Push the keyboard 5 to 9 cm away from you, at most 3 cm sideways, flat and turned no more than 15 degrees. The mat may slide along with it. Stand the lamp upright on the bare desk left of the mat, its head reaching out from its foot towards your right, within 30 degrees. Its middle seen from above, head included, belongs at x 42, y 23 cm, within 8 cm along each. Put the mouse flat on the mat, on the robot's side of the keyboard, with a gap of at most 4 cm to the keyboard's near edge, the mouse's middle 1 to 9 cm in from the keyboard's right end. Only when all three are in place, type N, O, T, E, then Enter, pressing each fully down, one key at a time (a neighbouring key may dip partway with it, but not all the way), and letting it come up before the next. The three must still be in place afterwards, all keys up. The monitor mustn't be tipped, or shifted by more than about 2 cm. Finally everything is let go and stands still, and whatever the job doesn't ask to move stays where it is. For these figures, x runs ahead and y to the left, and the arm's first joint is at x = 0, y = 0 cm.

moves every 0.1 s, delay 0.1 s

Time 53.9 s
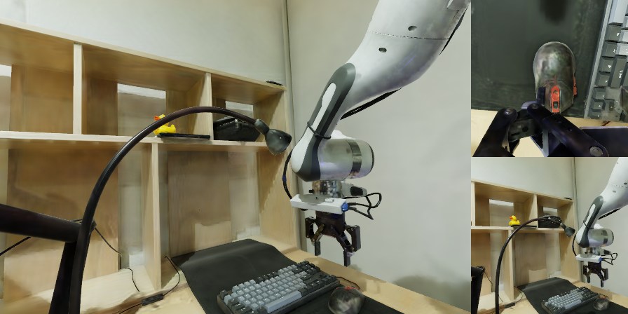C496 R565566397497600501437497578077e581439295

R502499494
R500498496
R500498498
R500498499
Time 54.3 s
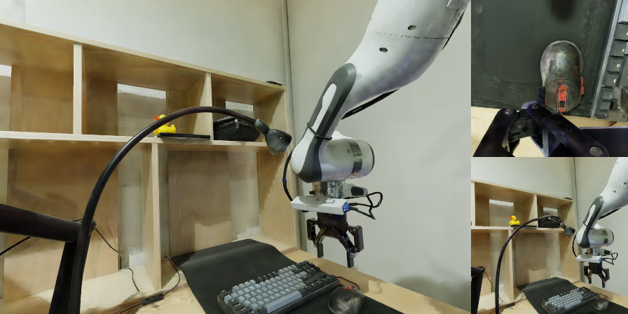C496 R566566396500600500437500578077e581439295

R500498499
R500498499
hold
hold
hold
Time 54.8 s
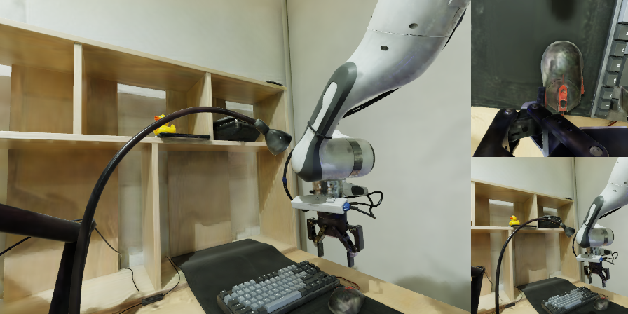C496 R566566395500600500437500578077e581438295

hold
hold
R493501501499493503493
R486502502497485505493
R479503502496479508488
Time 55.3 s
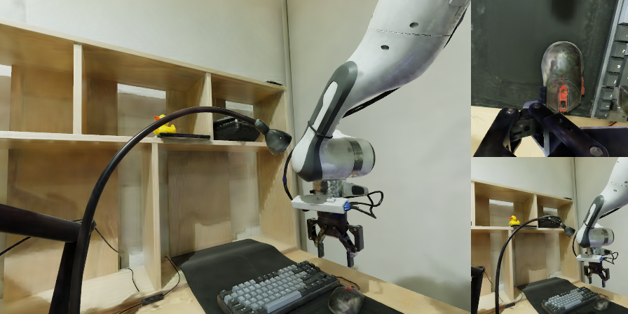C496 R566566395499600499435500576072e581438295

R475503505495476511493
R473503508494476512487
R473505511494475512493
R472507513494475512488
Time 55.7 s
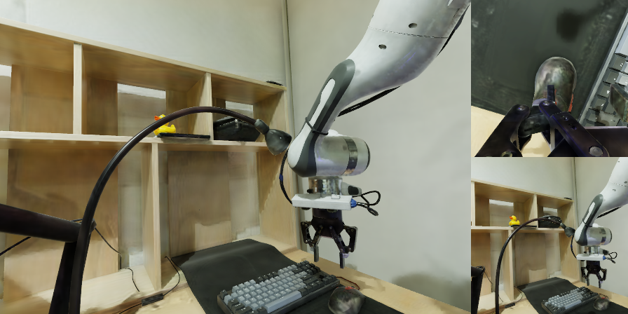C496 R560565393493600493419499559057e583439296

R471510513495475513493
R470512514495475513487
R470512514494475513493
R470511514494475513488
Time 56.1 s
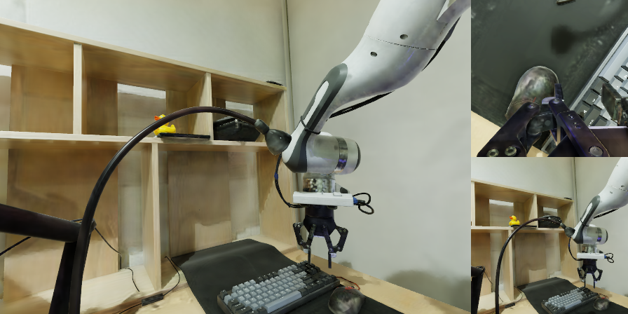C496 R554565393487598484407494537042e583442300

R469511515494475513493
R469511515494475514485
R469512515494475514492
R469512515494475514485
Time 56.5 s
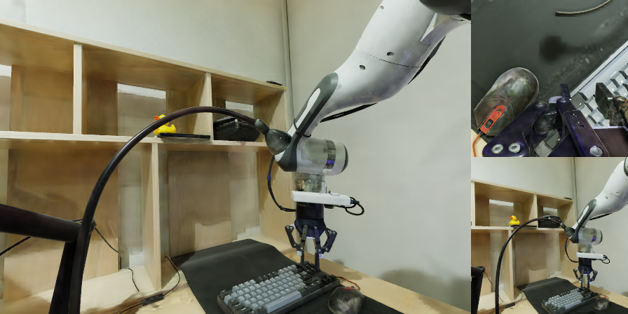C496 R547566393484595474402487513029e583447306

R469512515494475514493
R469512515494475514487
R469512515494475514493
R472514515494475514488
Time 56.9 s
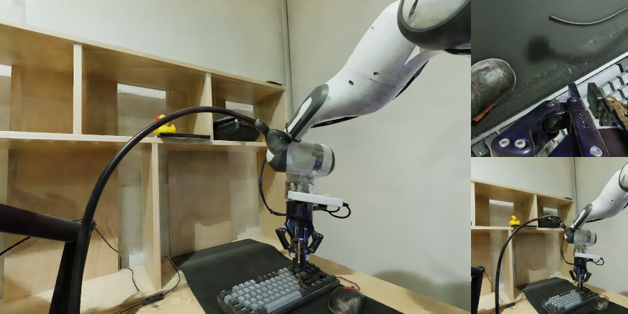C496 R540567393483591463403478489013e582455312

R475515516495475514493
R478522516496479512491
R481526516497482510500
R485524514498488508500
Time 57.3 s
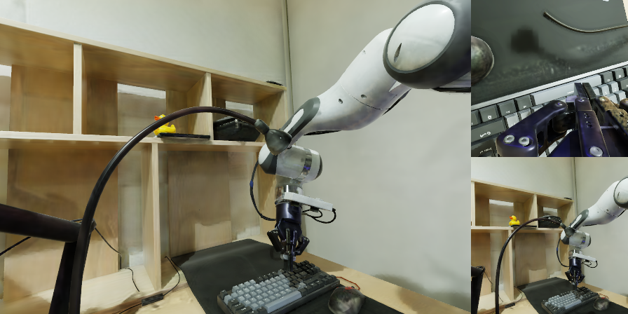C496 R533569393483587454411467470002e581465318

R490525513499493506500
R494523512500496505500
R496521511500498504500
R497519509500498504500
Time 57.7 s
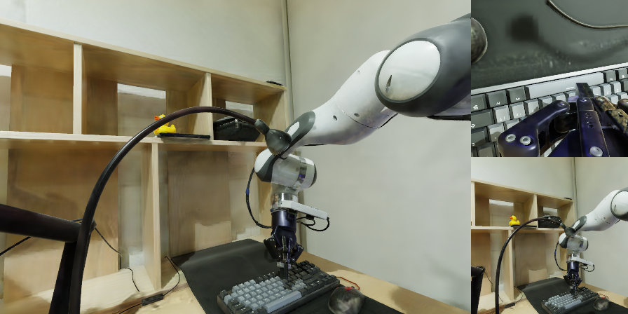C496 R531574394484586452414464464000e580473321

R497518508500499504500
R496518508500499504500
R496518508500499504500
R496518508501499504500
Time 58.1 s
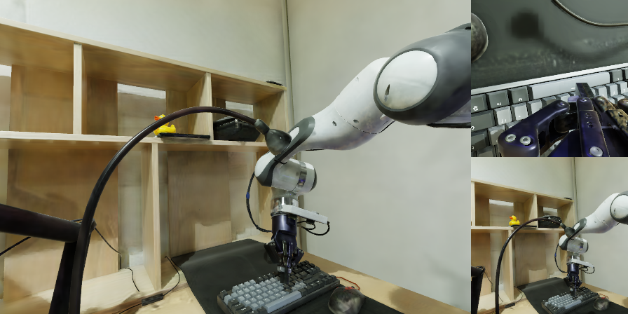C496 R531577394484586451414464464000e580475322

R496516508501499504500
R496513509501499504500
R496511510501499504500
R496510510501499504500
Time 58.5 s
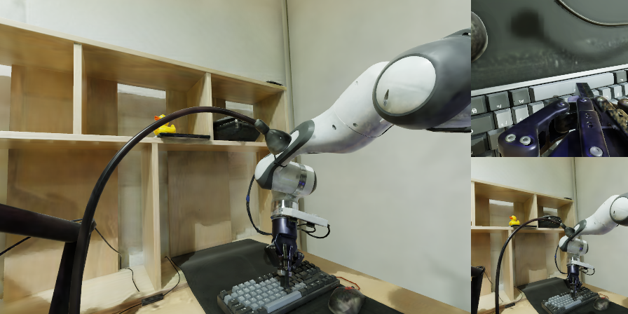C496 R531579394484585450414464464000e579476322

R496510509501499503500
R496510508501499503500
R497509506501499503500
R498507505
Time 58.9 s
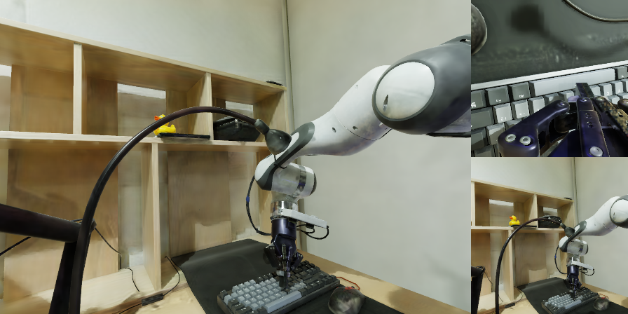C496 R531580395483585451415462464000e580478323

R499503504
R498500503
R498499501
R499498500
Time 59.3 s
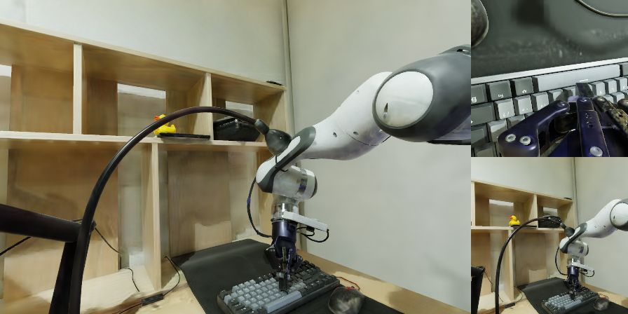C496 R530581397482585451416461463000e580481324

R500499499
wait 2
R501504497
R501507495499500499500
R502509493
R502511493
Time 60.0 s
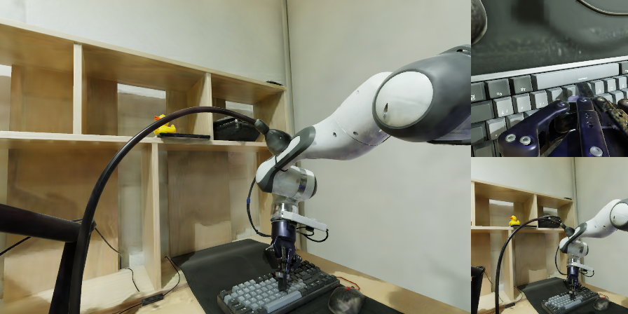C496 R530582397482585451416461463000e580481324

R502512494498500499500
R501510495
R501509497
R500509499
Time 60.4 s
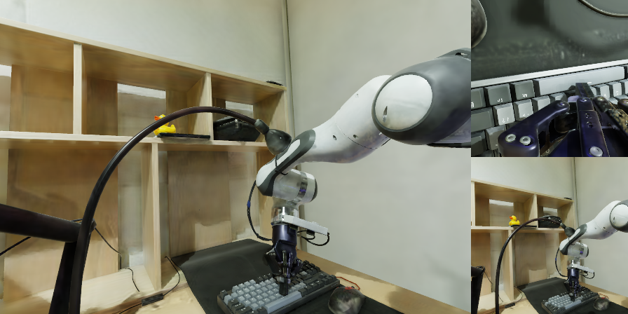C496 R530584396482585450416461463000e580482324

R500509499
R500509499
R500509499
R500509499
R500509499
R500509499
R500509500
R500509500
R500509500e499503500
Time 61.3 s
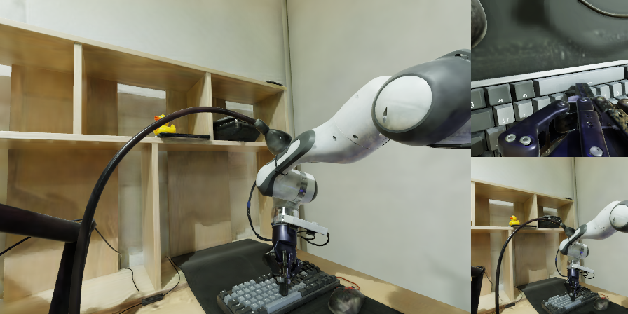C496 R530584396482585450416461464000e580482324

R500509500e499502500
R500509500e499502500
R500509499e499502500
R500509499e499502500
R499489501501501500500
R498470503502501500500
R503462516506501502500
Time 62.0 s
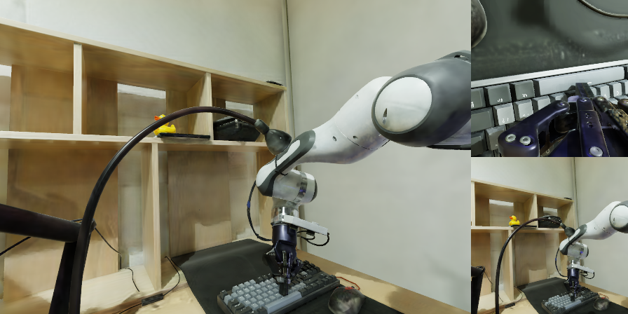C496 R530584396482585450416461463000e580482324

R508456528509501504500
R513467534511501506500
R516480532510501506500
R514492527508501506500
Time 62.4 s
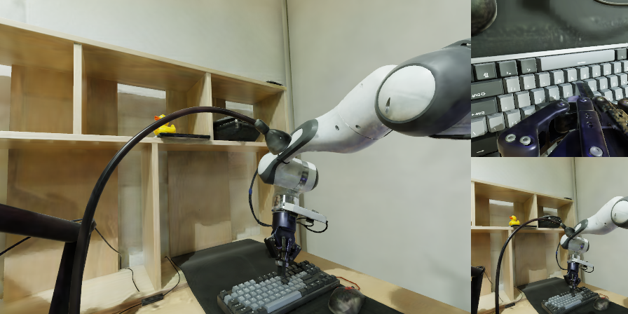C496 R532575404479588458417461461000e582479324

R508497517505500505500
R502502509503500504500
R497506503501500503500
R495508501
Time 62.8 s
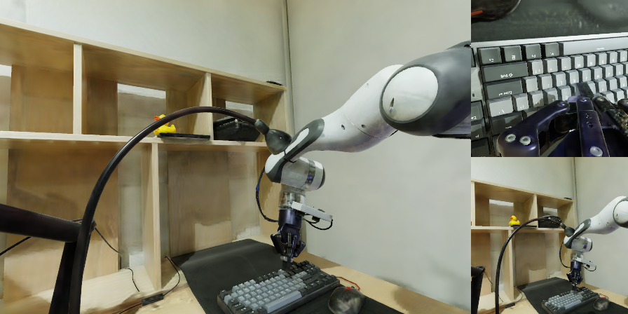C496 R536576409477590463418461458000e584479324

R495507501
R496505502
R496504502
R496503503
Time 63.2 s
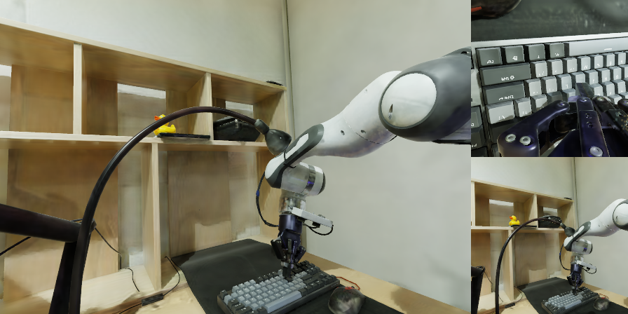C496 R536580409477590462418461458000e584481325

R495502503
R495499503
R495497503
R495495503
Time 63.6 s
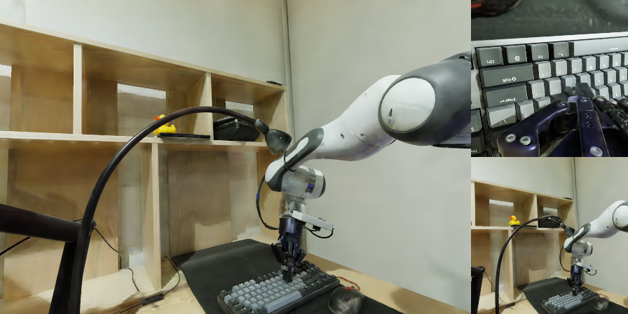C496 R536582409477590462418461458000e584482325

R496494503
R496494502
R497496501
R499498500
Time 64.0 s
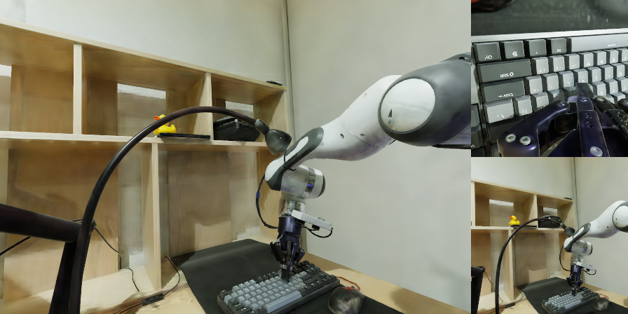C496 R535581410475590463418460458000e584482325

hold
hold
R502499499
R502499499
R502499499
R501499499
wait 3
R501503497
R501506495
R502508494499500499500
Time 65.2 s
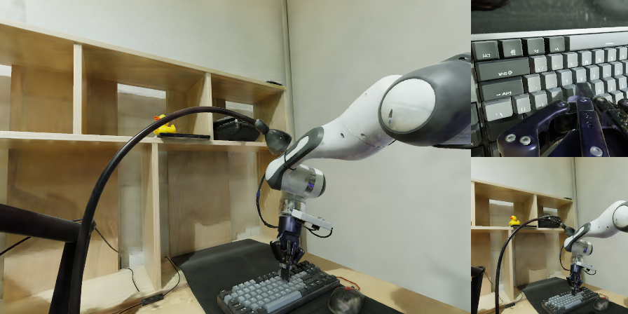C496 R534581410474589463419459458000e584482325

R502510495
R501511496
R500512499
R500512500
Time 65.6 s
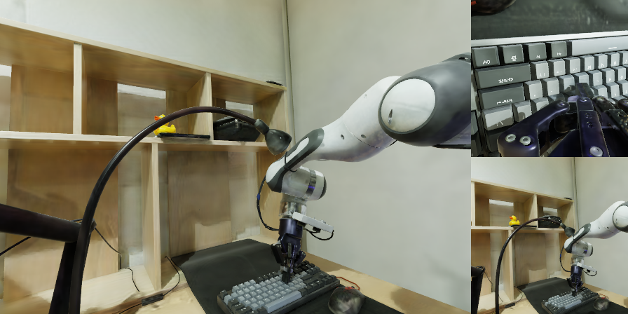C496 R535583409475589462418459459000e584482325

R499511501
R499510501
R499509501
R499508501
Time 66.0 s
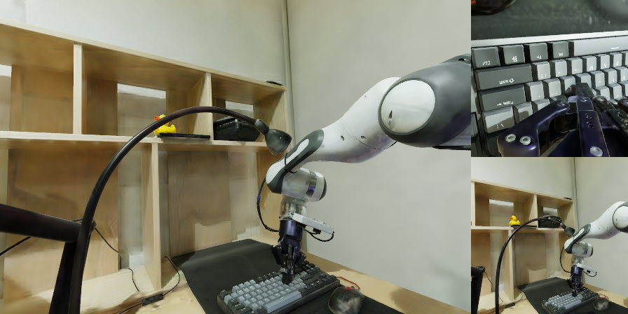C496 R535584409475589462418459459000e584482325

R499508501
R499508501
R499508501
R499508501
R499508501
R499508501
R499508501
R499508501
R499508501
R499489503
R498470504502500500500
R486464497500500499500
R475461489499500498500
R468462481497500497500
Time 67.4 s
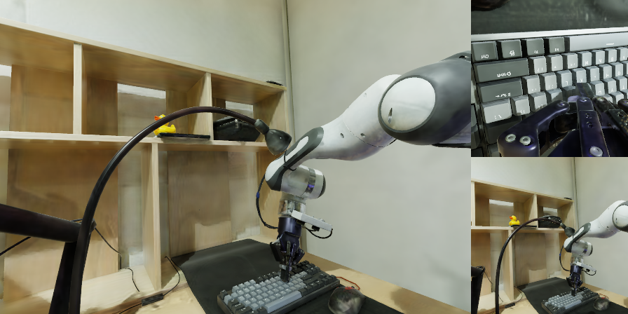C496 R533581410474589463419460458000e583481325

R464473475495500495500
R467482474494501495500
R472488477494501495500
R479491481495501496500
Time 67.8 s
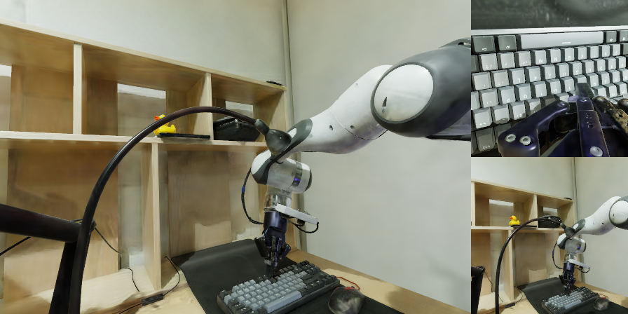C496 R522576404477589461418461458000e578479323

R489491488496502496500
R497496494497502497500
R502500497497502498500
R504502498498501498500
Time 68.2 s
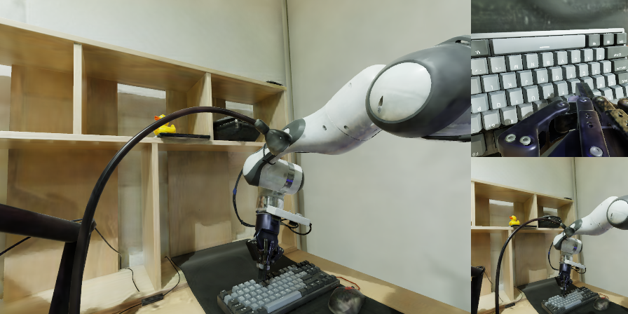C496 R517577400479589459418461459000e576480322

R503503499498501498500
R503502501
R502501502
R502501503
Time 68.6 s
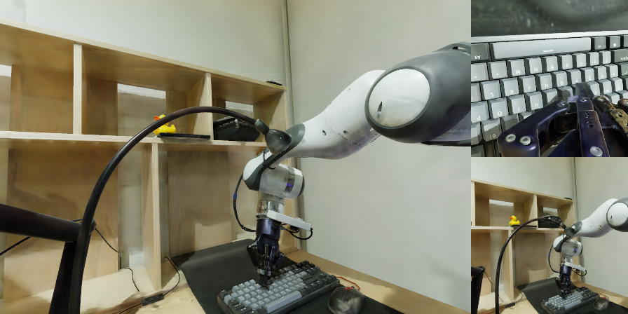C496 R517580399479588458417461459000e576481322

R502500504
R502497504
R501495504
R501493504
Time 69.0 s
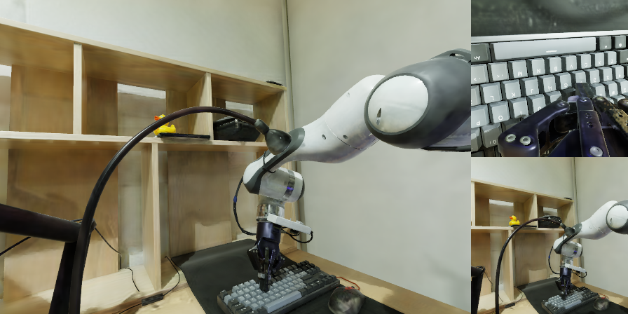C496 R517582399479588457417461460000e575483323

R501492504
R502492504
R502493504
R502493503
R502495501
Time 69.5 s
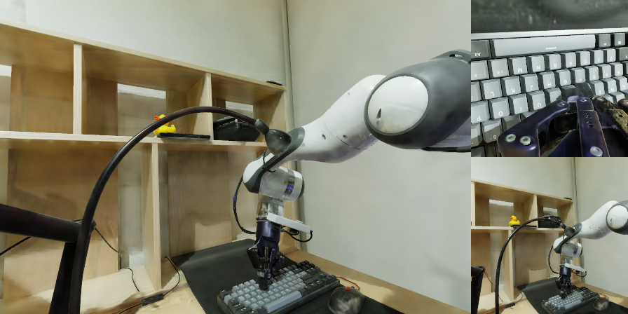C496 R517582400479588458417461459000e575483323

R503497499
R503498497
R502499497
R501499498
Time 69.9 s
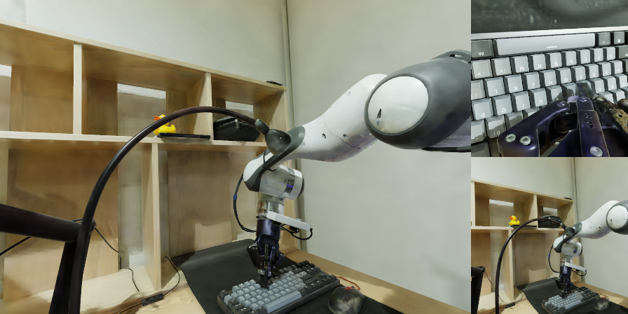C496 R518581401480589459416462460000e576483323

hold
hold
hold
hold
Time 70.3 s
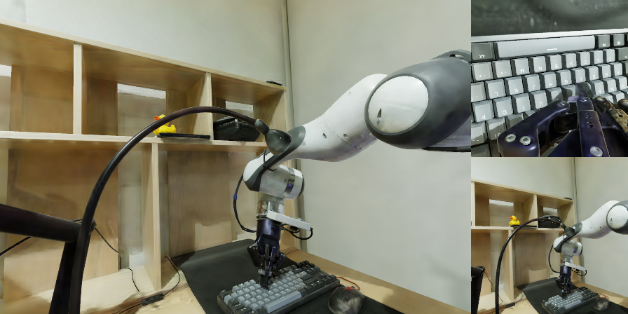C496 R518580400480589458416462460000e576483323

hold
R500505498
R500508497499500500500
R501510497
R500511497
R500511499499500500500
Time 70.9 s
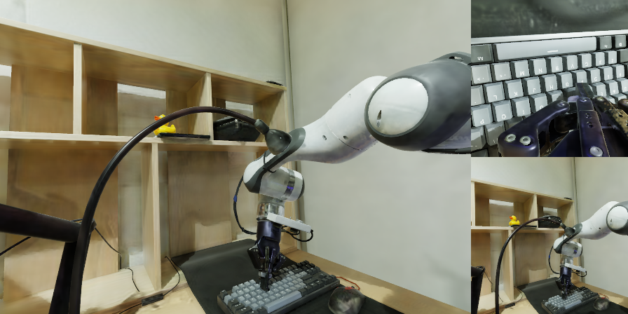C496 R518582399480588457416462460000e576484323

R499508500
R499508502
R499509503
R499509503
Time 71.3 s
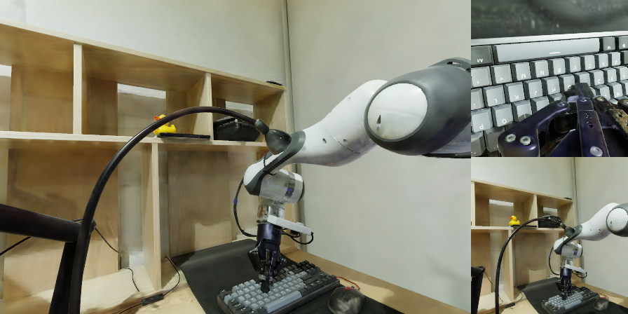C496 R518584399480588456416461461000e576485323

R499509503
R499509503
R499509503
R499509503
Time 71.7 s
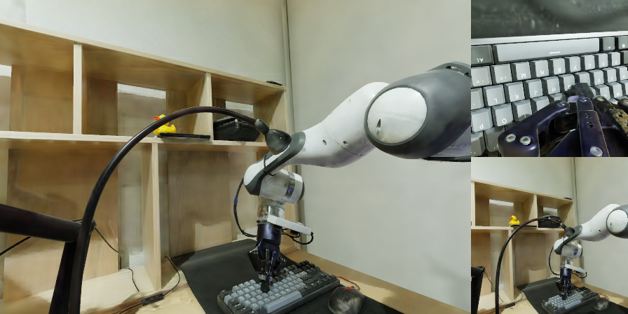C496 R518584399480587455417461461000e576486324

R499509503
R499509502
R499509502
R499509502
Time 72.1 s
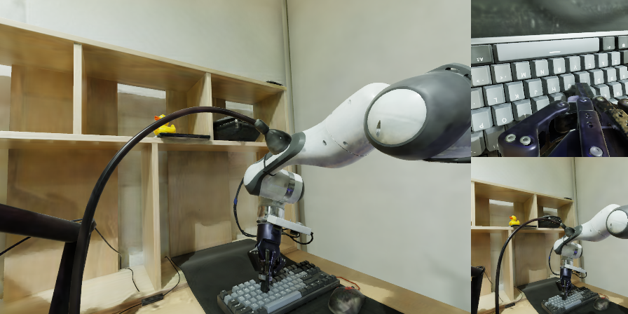C496 R518584399480587455417461461000e576487324

R499509502
R499509502
R499509502
R499509502
R499489503502501500500
R498470504503501500500
R488467497
R479468490
R475474483500500499500
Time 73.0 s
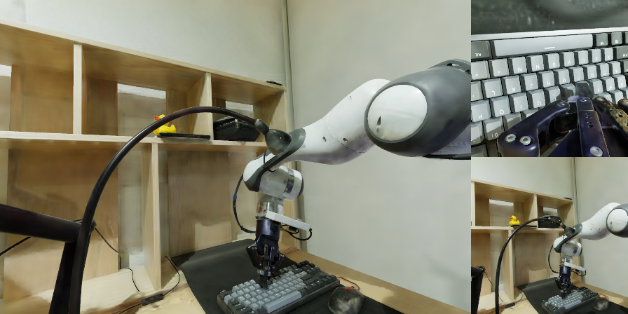C496 R516580400479588457417461461000e575485323

R476482479
R486488482
R495496486
R502500490
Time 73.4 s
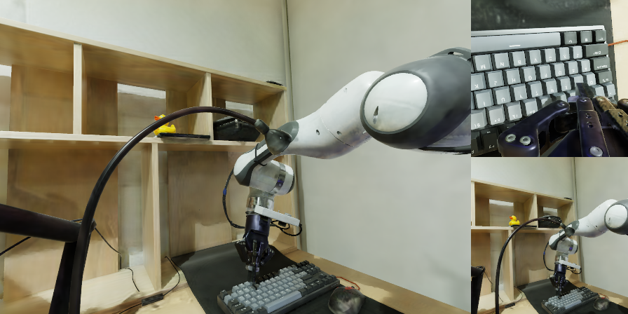C496 R509576397480588457416461461000e573484322

R504503493
R504504495
R503505497
R503506498
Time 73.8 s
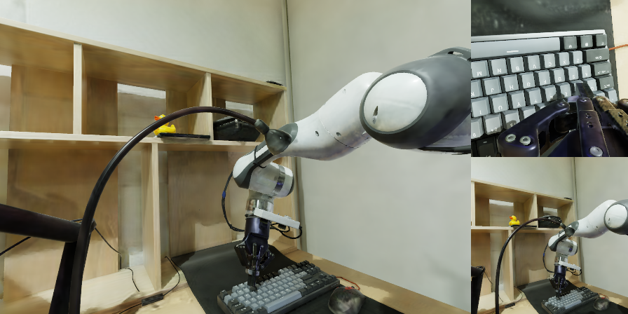C496 R509578395480588456416462461000e573484322

R502507498
R502506499
R502503499
hold
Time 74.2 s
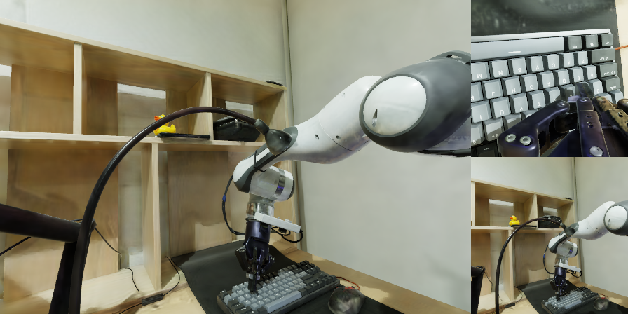C496 R509581395480587456416462462000e572485322

R501498500
R501497500
R501497500
R502497499
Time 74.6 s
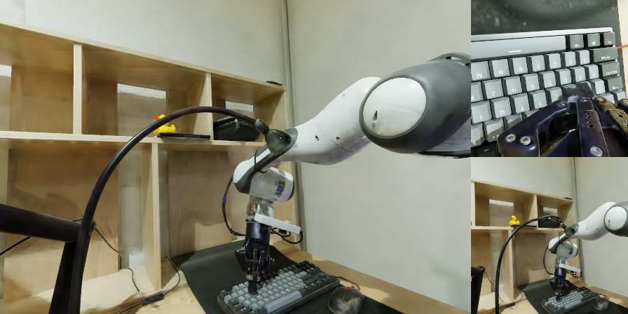C496 R509581395480588456416462462000e572485322

R502496497
R502495497
R502495497
R501496498
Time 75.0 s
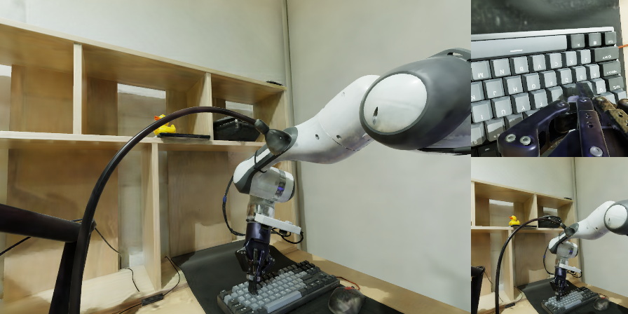C496 R510581395480588457416462461000e573483322

R500498498
hold
R498502500
R498502500
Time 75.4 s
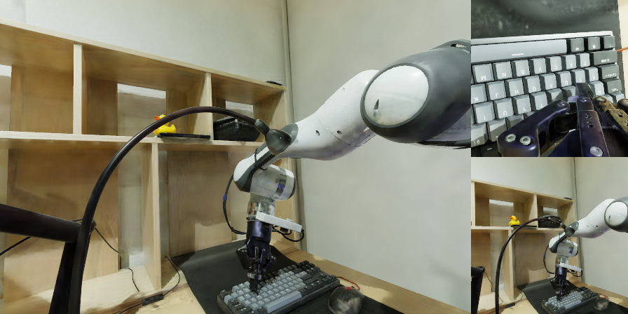C496 R510580395481588457416463461000e573482321

R498501501
R498501501
R498501501
R498501501
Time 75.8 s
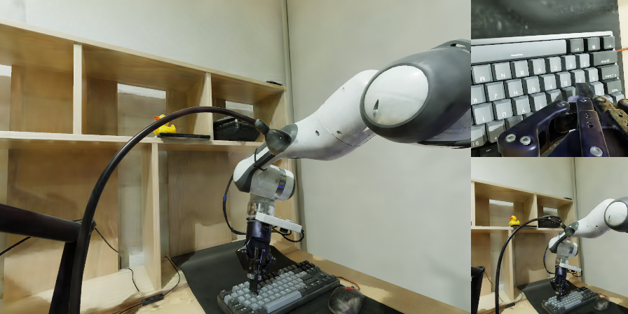C496 R510580395481588457416462461000e573482321

R499501501
R499501501
R499505500
R500509500499500499500
R500511499
R500513499
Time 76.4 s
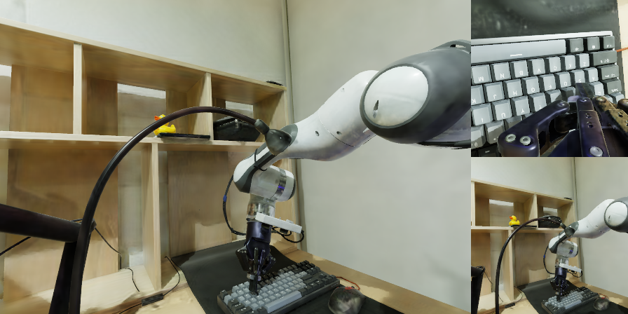C496 R510581394480588456416462461000e572482321

R499512501
R499509502
R498508504
R498510505
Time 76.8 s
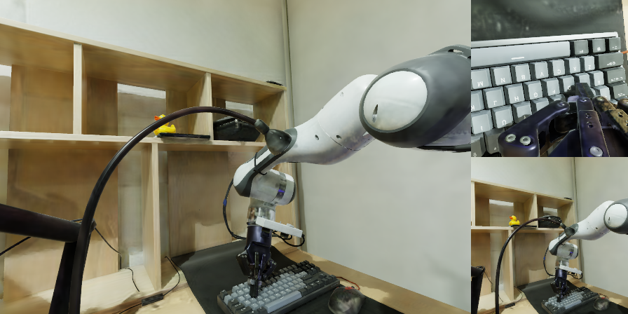C496 R510583394481588456416462461000e572483321

R498510505
R498510504
R498510504
R498510503
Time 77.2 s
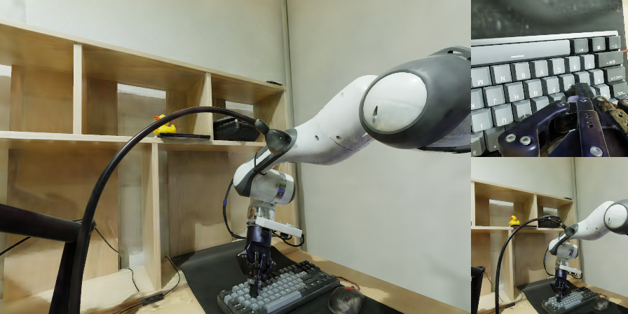C496 R510583394481588456416462461000e572483321

R498510503
R499510503
R499510503
R499510503
R499510502
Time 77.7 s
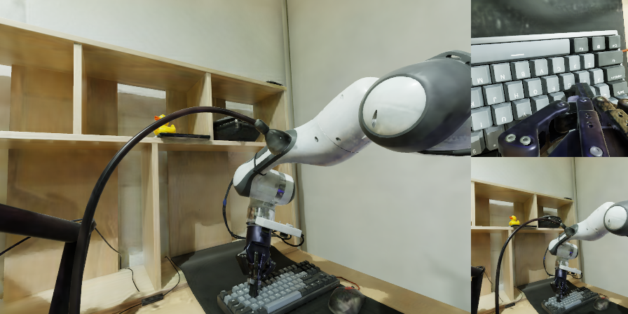C496 R510583394481588456416462461000e572484322

R499510502
R499510502
R499509502
R499509502
R499490502
R499470503501501500500
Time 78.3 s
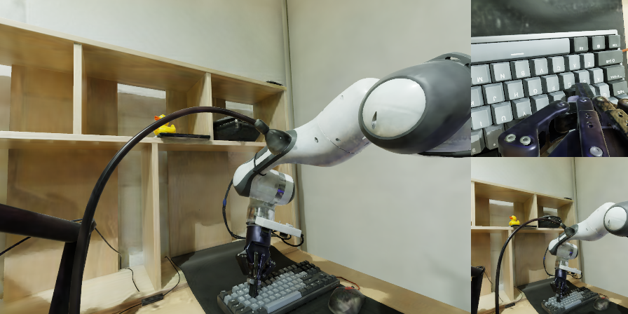C496 R510583394481587456416462461000e572485322

R512464509504498494500
R526460513506496489500
R530465511505496487500
R538471511506495483500
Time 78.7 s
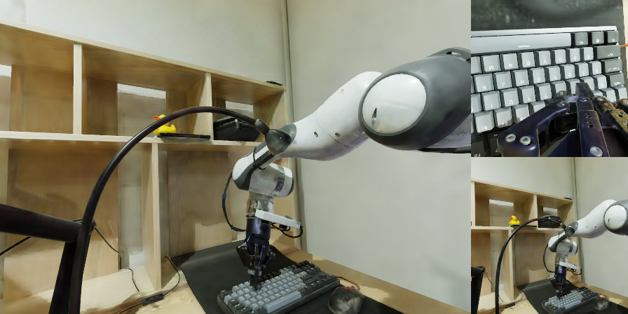C496 R512578398484590459416466458000e572483321

R543477513507494480500
R536482509505496483500
R538484511506496482500
R543486513507495480500
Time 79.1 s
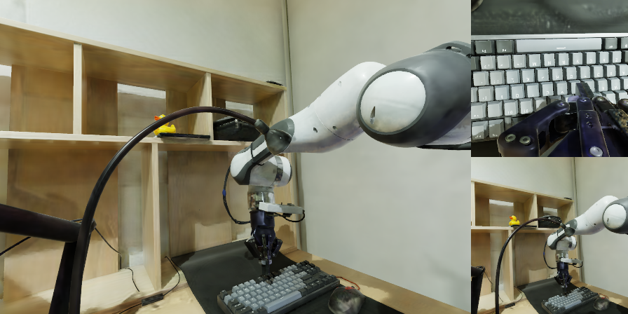C496 R521574403500594466415482451000e570481320

R537487510505496483500
R539489511506496482500
R542490514507495480500
R536491512505497483500
